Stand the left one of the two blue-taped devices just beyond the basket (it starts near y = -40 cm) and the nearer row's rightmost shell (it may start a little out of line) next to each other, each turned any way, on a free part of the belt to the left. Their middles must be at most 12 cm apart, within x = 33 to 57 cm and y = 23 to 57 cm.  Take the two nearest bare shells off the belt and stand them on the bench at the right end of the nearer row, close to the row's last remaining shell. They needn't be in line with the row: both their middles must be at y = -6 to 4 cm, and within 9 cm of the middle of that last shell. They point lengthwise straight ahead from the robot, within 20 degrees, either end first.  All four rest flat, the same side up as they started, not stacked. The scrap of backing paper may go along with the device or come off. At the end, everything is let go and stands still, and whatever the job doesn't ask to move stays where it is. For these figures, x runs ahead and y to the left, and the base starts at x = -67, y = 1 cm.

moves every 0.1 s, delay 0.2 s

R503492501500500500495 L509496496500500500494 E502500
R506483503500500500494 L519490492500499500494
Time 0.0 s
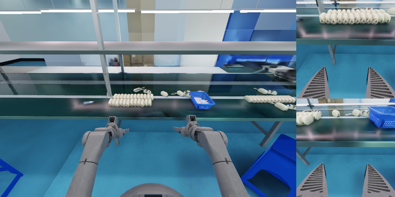C530 R563658413499562579600502500119e553603265 L448661410500564577600500500119e440603263 E500530

R509477504500500500489 L527488489500499500488
R509474505500500500493 L529487488501499500492
R509474507500499500490 L529488487501499500489
R509474509500499500493 L529488487500499500492
R511476512500498499490 L529487487500499500488
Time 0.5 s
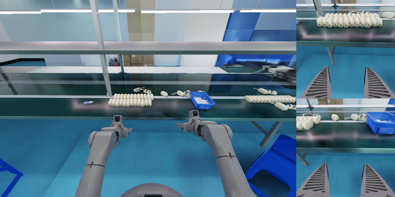C530 R566648414498562578600502501101e556602268 L460654406498563578600500502100e447604260 E500530

R511477514500497499494 L529487487500499500492
R513480517500496498492 L528488487500498500489
R513483520500495498495 L529487487501498500492e512500494
R512486522500493497493 L529486487501499500488e509500495
R510488524500493496495 L527487487500499500492
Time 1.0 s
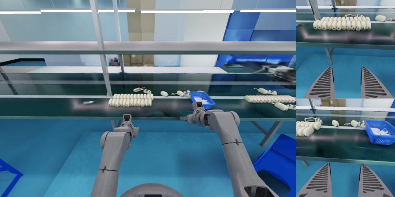C530 R572638422495562578600499506086e563599278 L474647400496562578600500506080e457605257 E500530

R512488526500493496494 L529487488500499499489
R511489527500492496500 L528487488500499500492
R513489527500493496494 L527487487500499500488e510499497
R513488527501493496500 L528487487501499500492e507499498
R511488525501493497494 L525488489501499500489
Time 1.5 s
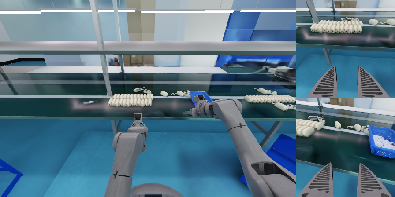C530 R576635432490564576598494519076e574593288 L487640395494561579600500507061e464604254 E500530

R511490522501494497500 L522489491501499499492
R509491518501495498500 L519489494
R505493511 L510493497e496500505
R504494509500498499500 L508494497500499500492e492501507
R502496509500498498500 L507492499501499501492
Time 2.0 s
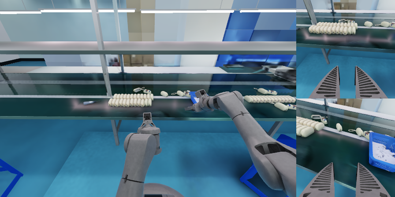C530 R581631442485564575595489529068e581584297 L498636389493561579600499509046e468603253 E500530

R504494510501498498500 L510493499
R503496508 L510495498
R504496507500498499500 L508496498
R503497506 L506497498e496501503
R504496506 L506498498e495501504
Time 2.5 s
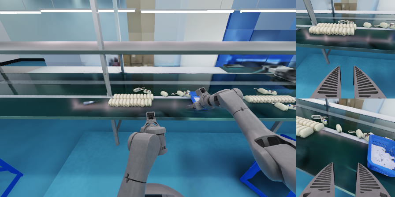C530 R582631444483565574594488532068e581581300 L501633389492561579600500510038e468603255 E500530

R502497505500499498500 L506496500
R502497505500498498500 L507496499
R502497504 L506497500
R502498503 L504499500
L503499500
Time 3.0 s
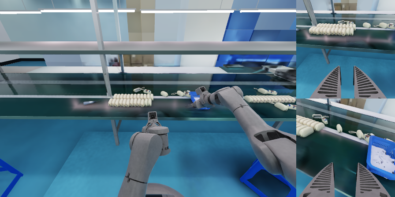C530 R583630446483565574593487534068e582579303 L502632388492561579599500510038e467603255 E500530

L503499500
L503499500
L503499500
L503499500
L502500500
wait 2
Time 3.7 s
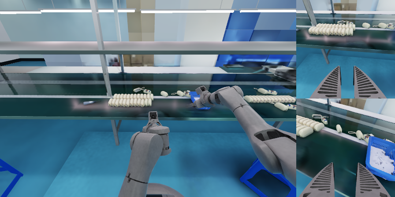C530 R583630447483565574593486534068e582578303 L503632388492561579600500510038e467603256 E500530

hold
B505500500
B510500500
B515500500
B518500500
B520500499
B521500499
B521500500
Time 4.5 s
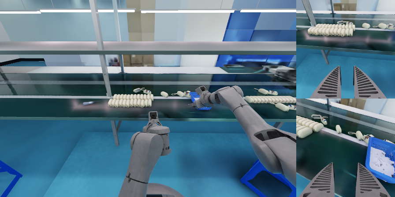C530 R584630447483565574593486534068e582579303 L504632388493561579600500509038e467603256 E500530

B521500500
B521500499
B521501499
B521501500
B521500500
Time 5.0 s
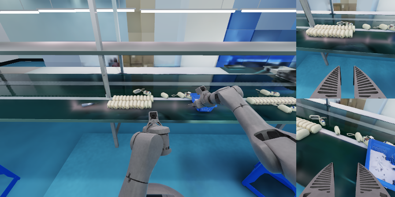C529 R581625449483565574593486534068e579574305 L501627390493561579600500509038e464598258 E500530

B521500499
B521501500
B521501500
B521501499
B521501499
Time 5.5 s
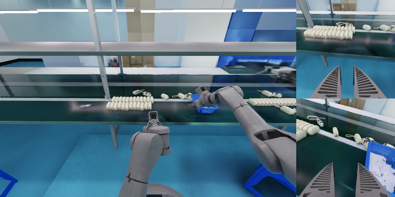C529 R584628449483565574593486533068e582577305 L504630391493561579600500509038e467601259 E500530

B521501499
B521501499
B521501500
B521501500
B521501500
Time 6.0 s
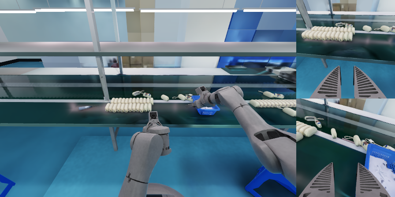C530 R584630447483565574593486534068e583579303 L504633388492561579600500509038e468604256 E500530

B521501500
B521501499
B521501499
B521501500
B521501500
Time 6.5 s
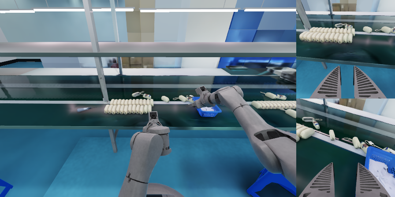C530 R585630448483565574593486534068e583579304 L505632389493561579600500509038e468603257 E500530

B521501499
B521501499
B522501499
B522501500
B522501500
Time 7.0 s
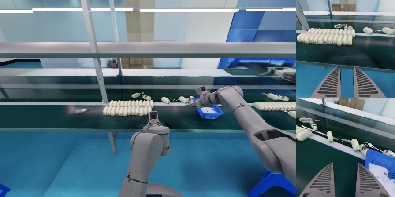C529 R583627450483565574593486534068e581576306 L503629391493561579600500509038e466600259 E500530

B521501499
B521501499
B521501499
B521501500
B521501500
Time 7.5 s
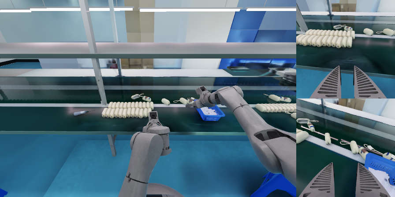C530 R582631447483565574593486534068e580580303 L502634388493561579600500509038e465605256 E500530

B521501499
B521501499
B521501499
B521501500
B521501500
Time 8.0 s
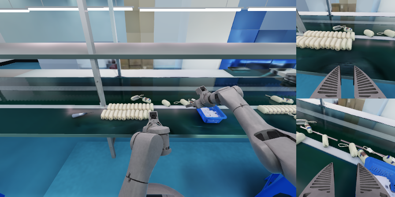C531 R584631447483565574593486534068e582579303 L504633388492561579600500510038e467604256 E500530

B521501499
B521501499
B521501500
B521501500
B521501499
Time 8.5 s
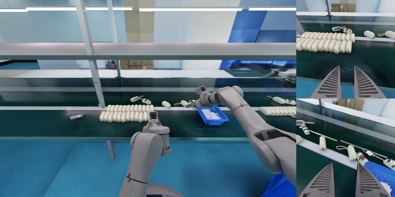C530 R579624452483565574593486534068e577573308 L499626393493561579600500509038e462597261 E500530

B521501499
B521501500
B521501500
B521501499
B521501499
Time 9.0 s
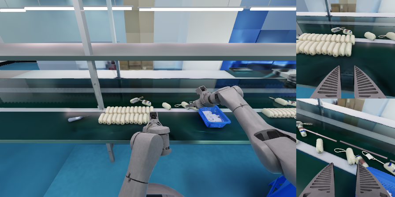C530 R583630448483565574593486534068e582579304 L503632389492561579600500510038e467603257 E500530

B521501500
B521501500
B521501499
B521501499
B521501500
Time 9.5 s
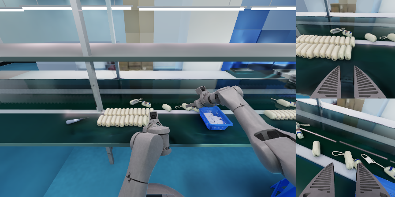C530 R585627447483565574593486533068e583575303 L505629389493561579600500509038e468600257 E500530

B521501500
B521501500
B521501499
B521501499
B521501500
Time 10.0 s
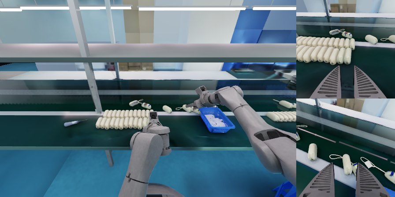C530 R584631448484565574593486533068e582580304 L504633389493561579600500509038e467604257 E500530

B522501500
B517501499
B512501500
B507501500
hold
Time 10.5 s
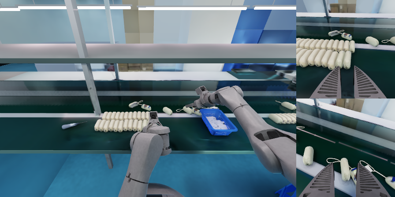C531 R582631445483565574593486534068e581580301 L503634386492561579600500510038e466605254 E500530

hold
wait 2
R499503502500501500495 L500510505
R499507504499501500495 L501520510501499500500
R498508506499501500492 L499526514
R498508508499502499492 L496528517
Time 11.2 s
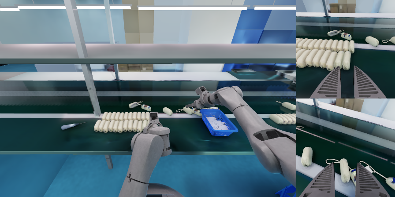C530 R579633446483566573593486533063e577579303 L501637388493560580600500510038e462604256 E500530

R497509508499502499492 L495521518
R496508508 L496514518
R497508508 L497507514e491499515
R498509508500501500500 L497503511e491499513
R498509508 L500499508
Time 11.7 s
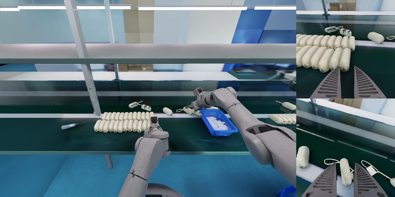C530 R578637450485567573594486532051e573576306 L500647395492560579599499510038e460604260 E500530

R497508508 L507498504500498500500
R498508507 L511498502
R498508507 L512498502501498500500
R498508507 L505498505501497501516
R497508508 L501498506500497500516
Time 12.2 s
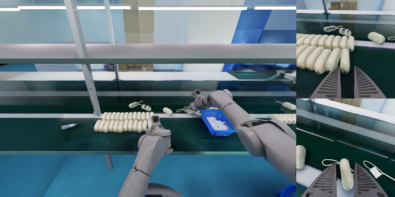C530 R577643453486567573594487531051e569572310 L503647397490560579599500513038e461603264 E500530

R498506507 L498497511500495500509
R498503506 L495498515500493500500
R499501504 L496497514501494500500e504494516
R499501503 L496497511501496500500e500496513
R500501502500500499495 L498498506500499500495
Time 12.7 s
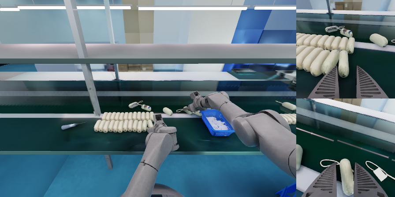C530 R576646455486567573594487531051e566568314 L504647401485560578598500519052e465601268 E500530

R500499501500500499495 L500499502500500500495
R500499501500500500492 L499500500500500500492
R501503499499500500492 L499500500500500500492
R500501500500500500492 L499500500500500500492
R499498501501500500492e501503498 L499500500500499500492
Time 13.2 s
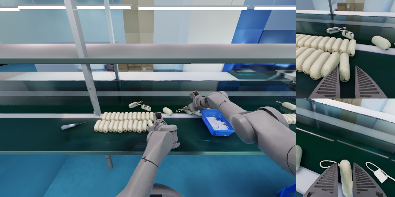C530 R576646455486568572594487531039e565566315 L503647403483560578598500521041e465600271 E500530

R501503498500500500492 L499500500500500500492
R499506497499500500492 L500500500500500500492
R500502499499500500492 L500500500500500500492
R500502499499500500492 L500501500500500500492
R500502499500500500495 L500501500500500500495
